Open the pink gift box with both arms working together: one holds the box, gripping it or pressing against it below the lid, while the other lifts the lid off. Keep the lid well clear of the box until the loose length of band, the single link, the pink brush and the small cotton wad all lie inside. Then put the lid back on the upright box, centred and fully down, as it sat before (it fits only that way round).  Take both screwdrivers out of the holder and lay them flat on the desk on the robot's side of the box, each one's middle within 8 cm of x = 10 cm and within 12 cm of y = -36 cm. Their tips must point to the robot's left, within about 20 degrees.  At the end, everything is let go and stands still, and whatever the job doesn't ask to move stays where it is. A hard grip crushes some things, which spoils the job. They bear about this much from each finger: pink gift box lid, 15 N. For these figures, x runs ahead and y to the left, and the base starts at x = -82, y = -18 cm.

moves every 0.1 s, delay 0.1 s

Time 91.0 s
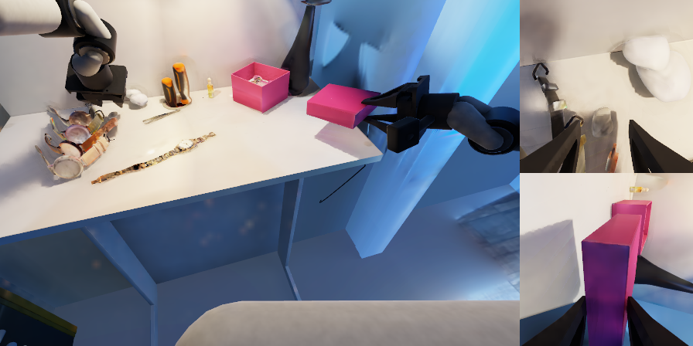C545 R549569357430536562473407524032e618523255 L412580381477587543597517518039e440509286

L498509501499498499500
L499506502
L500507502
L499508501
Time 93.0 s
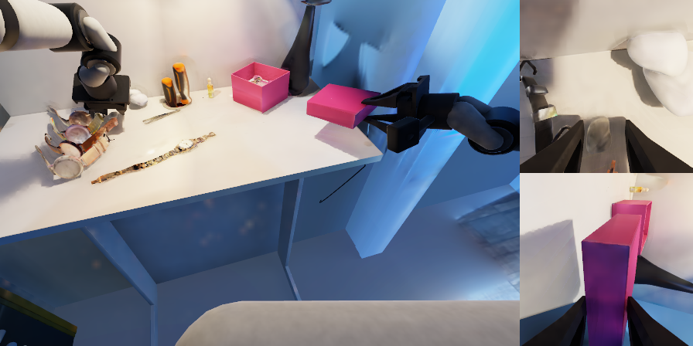C545 R549569357430536562473407524032e618523255 L411586382476587543596516521032e441512289

L499500500500500500494
L500500500500500500494
L501500500500500500494
L501499501500500500494
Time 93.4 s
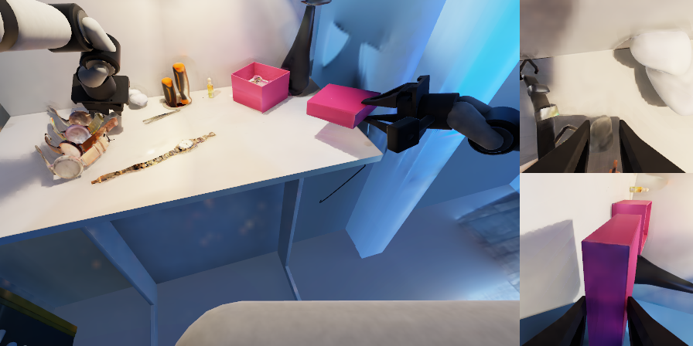C545 R549569357430536562473407524032e618523255 L410586382476587542596516521023e441512289

L501499501500500500494
L500499500500500500494
L500499500500500500494
L499499500500500500495
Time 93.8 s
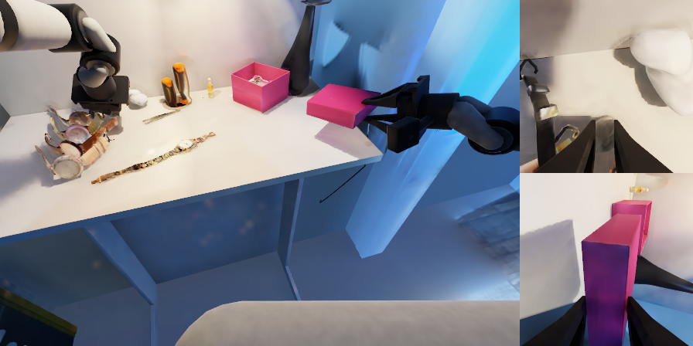C545 R549569357430536562473407524032e618523255 L410586382476587542596516521013e441512289

L500499500500500500495
L500499500500500500495
L500499500500500500495
L500499500500500500495
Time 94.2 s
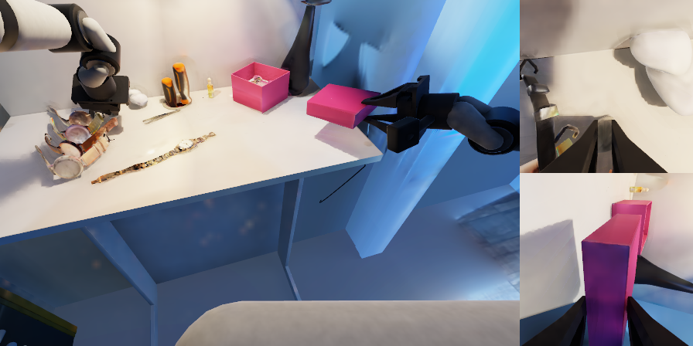C545 R549569357430536562473407524032e618523255 L410586382476587542596516521011e441512289

L500499500500500500507
hold
L500494500
L500488500
